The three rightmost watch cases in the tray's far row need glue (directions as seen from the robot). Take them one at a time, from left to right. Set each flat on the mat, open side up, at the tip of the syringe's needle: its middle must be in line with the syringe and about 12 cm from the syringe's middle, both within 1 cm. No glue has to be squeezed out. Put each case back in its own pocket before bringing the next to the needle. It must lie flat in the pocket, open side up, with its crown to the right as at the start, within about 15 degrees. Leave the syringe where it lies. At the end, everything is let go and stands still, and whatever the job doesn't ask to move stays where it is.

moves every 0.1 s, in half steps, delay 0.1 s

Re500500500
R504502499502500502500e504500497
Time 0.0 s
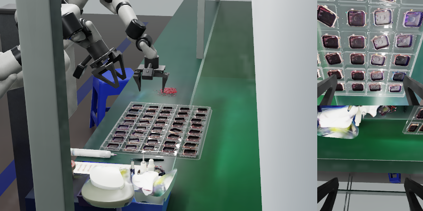C521 R474628626556582487518503598089e381621604 L497674735499600501401499516089e454586797

R508506497504502501500e508502497
R513506492507504503500e509504494
R516506489509504503500e513504494
R520506486509506503500e517506493
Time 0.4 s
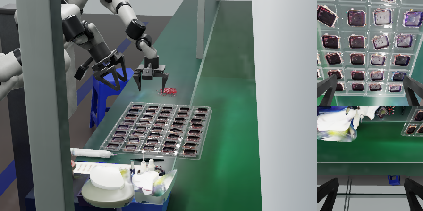C521 R476631626553584491518499598089e383621604 L497674735499600501401499516089e454586797

R524508484511508502500e519506493
R526510485511508504500e521506492
R526512487513508504500e523508490
R529514489513508506500e527508491
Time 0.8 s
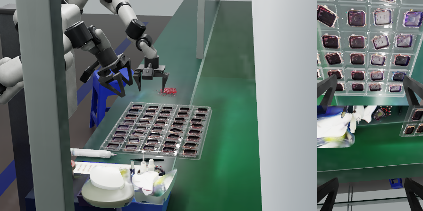C521 R480634624549587496522492597089e386622602 L497674735499600501401499516089e454586797

R531516491515506507500e529508489
R532516495515506507500e531506489
R532516499514506508500e531504491
R531520505514504510500e533504490
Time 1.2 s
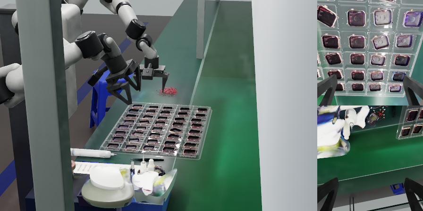C521 R486640624542591506526481595089e393624600 L497674735499600501401499516089e454586797

R530520511514502510500e535504492
R529520515512502510500e535502492
R526522522512500512500e537500494
R523522527511498514500e539498493
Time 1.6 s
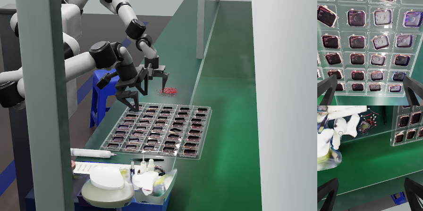C521 R491647628533593517528474592089e400625598 L497674735499600501401499516089e454586797

R521520529509498515500e539496493
R518518533508496513500e538494496
R515518538506494513500e538492496
R509518541505494515500e536492498
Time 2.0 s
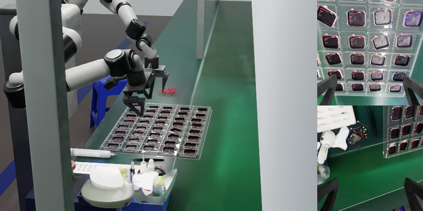C521 R493652635522595524527470592089e406624598 L497674735499600501401499516089e454586797

R507516539502492514500e536490498
R502514538502492512500e532490499
R498514537500492512500e529488501
R496514535498492513500e529488501
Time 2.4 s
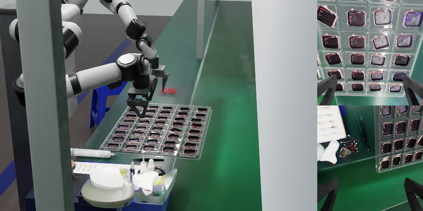C521 R492657645509595529524470592089e413623597 L497674735499600501401499516089e454586797

R493514532498492513500e527488502
R493510530498494511500e523488502
R492508524497494509500e518490501
R493508519497494507500e516490501
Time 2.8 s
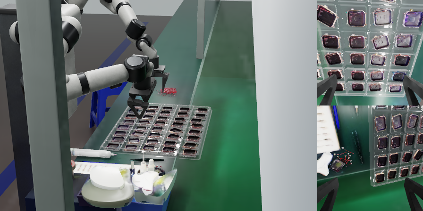C521 R489661653498596529520472594089e418621598 L497674735499600501401499516089e454586797

R494508513497496507500e513492502
R497504509e510494500
R501500504496500503500e506496501
Re504496499
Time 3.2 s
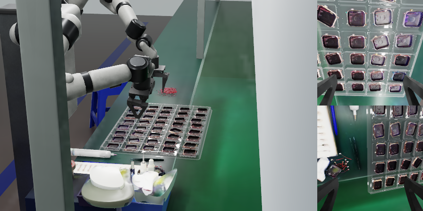C521 R488662655494596528519474595089e419620598 L497674735499600501401499516089e454586797

hold
hold
hold
hold
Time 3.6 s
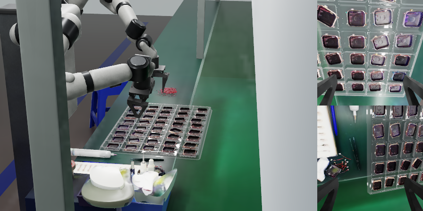C521 R488662656494596527519474595089e420620598 L497674735499600501401499516089e454586797

hold
hold
hold
R514510512498500498460
R528520524496502499460
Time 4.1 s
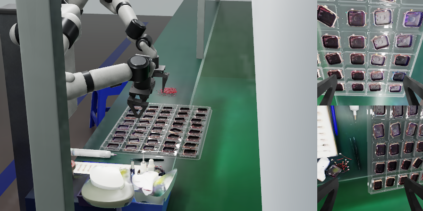C521 R489663656494596526519476595075e422621599 L497674735499600501401499516089e454586797

R547528547496502499460e551524528
R560530557493502497460e565520536
R581532571493502493471
R593538581491504493487
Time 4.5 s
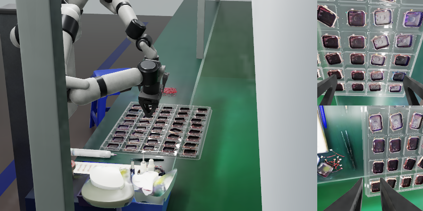C521 R500671665495598519522482596009e433626607 L497674735499600501401499516089e454586797

R591548592491502495500e595528579
R593546592491502495500e594512585
R597538593491504493500
R593540596491502495500
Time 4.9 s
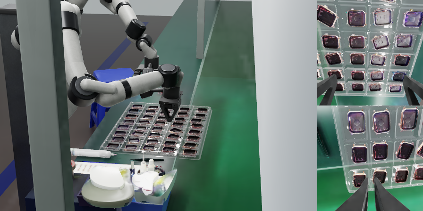C521 R516682678496599510524491597008e448631621 L497674735499600501401499516089e454586797

R584546597493500497500e581484608
R579546592495500495500e577464609
R567538572495500495500
R553536560495500497500
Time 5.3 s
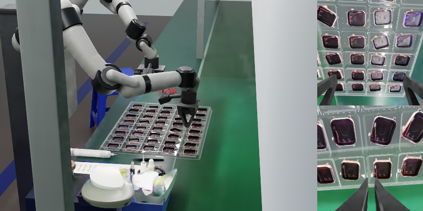C521 R532694693498600502527499596008e463629641 L497674735499600501401499516089e454586797

R526536544
R509530529502498498500
R503520516
R499522506e506492511
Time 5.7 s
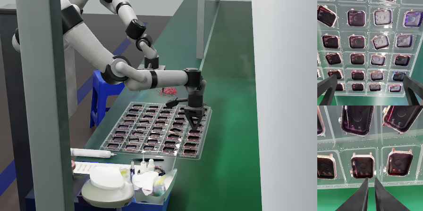C521 R538701699500600498527501596008e469626654 L497674735499600501401499516089e454586797

R497514507e505490507
R499502504
R506490509
R504494510
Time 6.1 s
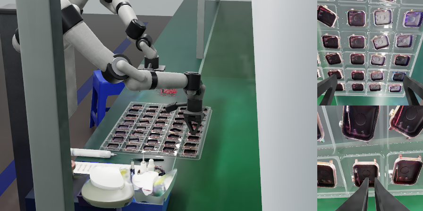C521 R537704698499600498527502596008e469626655 L497674735499600501401499516089e454586797

R502496510
R502496510
R501496508
R501496506
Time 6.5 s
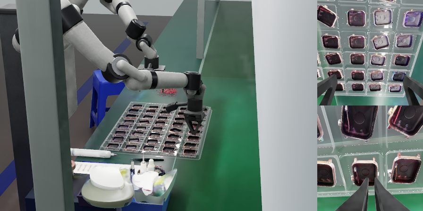C521 R537704699499600498527502596008e469625655 L497674735499600501401499516089e454586797

R501498504
hold
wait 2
R501504506
R503508508500498500500
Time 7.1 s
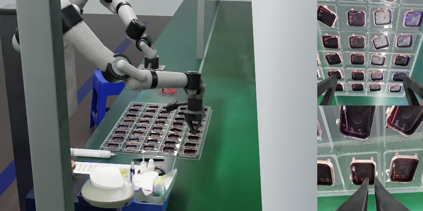C521 R538704700500600500527501596008e469625655 L497674735499600501401499516089e454586797

R503510504
R499512494
R499514492
R499518494
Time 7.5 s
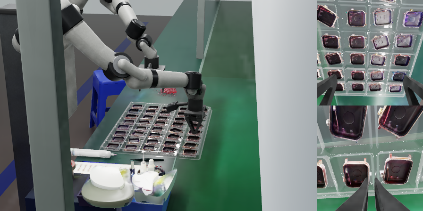C521 R538705701500600500526500596008e470625658 L497674735499600501401499516089e454586797

R497520494
R495520497
R495516495
R492514491
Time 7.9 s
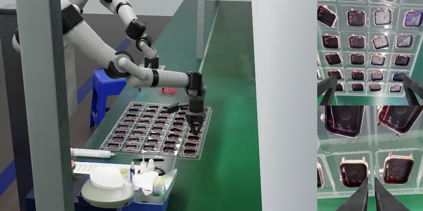C521 R539706702501600500526499597008e471624660 L497674735499600501401499516089e454586797

R492514491
R492512491
R490514491
R492514491
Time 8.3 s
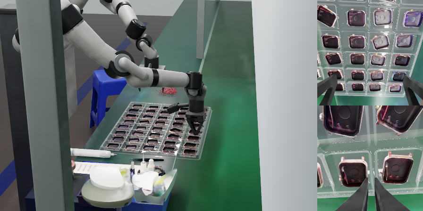C521 R540706702501600500526499597008e471624660 L497674735499600501401499516089e454586797

R493512493
R490514490
R490514490
R491512493
R492512491
R492514491
R491512493
R490514491
R493512493
R493512493
R490514491
R490514490
R493512493
R493496493
R490480491
R494476491
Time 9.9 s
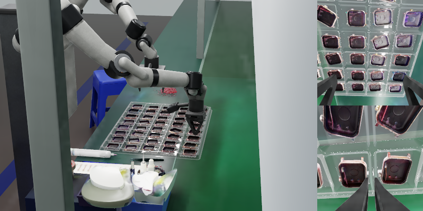C521 R539705702501600501525499597008e471624660 L497674735499600501401499516089e454586797

R502482489
R502500489
R501512494
R499512492
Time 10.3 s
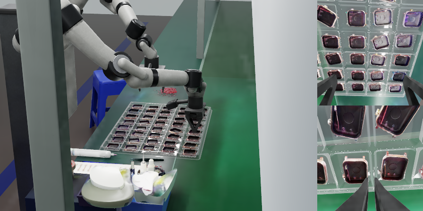C521 R538703702500600501526499597008e470624657 L497674735499600501401499516089e454586797

R499508492
R499504494
R499504494
R499504492
R499506492
R499504494
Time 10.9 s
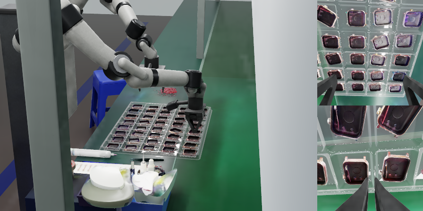C521 R538704702500600500526500597008e470624658 L497674735499600501401499516089e454586797

R499504496
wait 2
R499502496
R497506494
R499508496
R500510498
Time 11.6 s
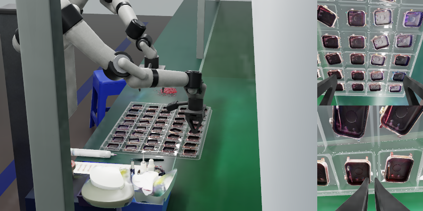C521 R538704701500600500526500597008e470624658 L497674735499600501401499516089e454586797

R498516498
R496518503
R495518505
R495516505
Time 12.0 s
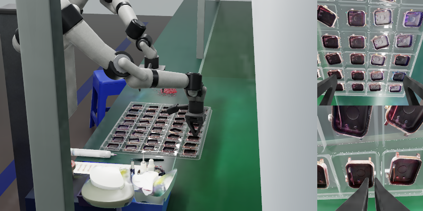C521 R539707700501600499527501596008e470624659 L497674735499600501401499516089e454586797

R495510505
R495504505
R496502503
R496502503
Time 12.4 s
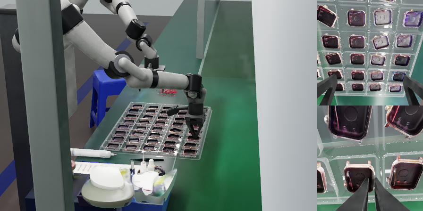C521 R539708700501600499527501596008e471624660 L497674735499600501401499516089e454586797

R496502503
R496502503
R496502503
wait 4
R500500500500500500495
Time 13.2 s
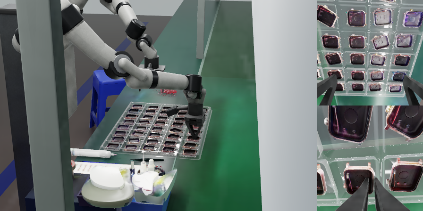C521 R538708700500600499526501596008e470624660 L497674735499600501401499516089e454586797

R500500500500500500495
hold
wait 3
R500486500
R500474500
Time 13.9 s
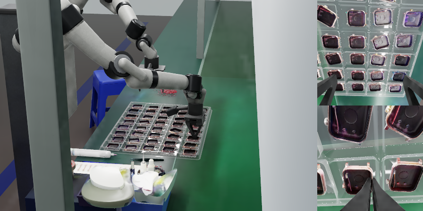C521 R538708701500600500526500597002e470624658 L497674735499600501401499516089e454586797

R499458492
R495454485498500498500
R476458457497500494500
R457468436497500492500
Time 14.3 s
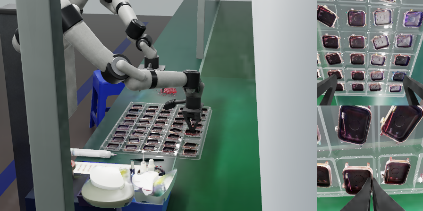C521 R535701701500600501524499597002e467626651 L497674735499600501401499516089e454586797

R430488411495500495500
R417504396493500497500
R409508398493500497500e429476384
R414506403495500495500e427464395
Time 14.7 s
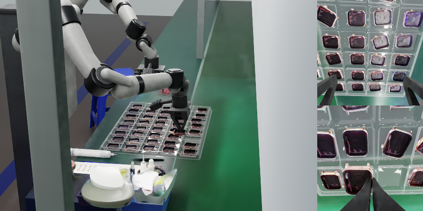C521 R522697686506600500521499598001e456626628 L497674735499600501401499516089e454586797

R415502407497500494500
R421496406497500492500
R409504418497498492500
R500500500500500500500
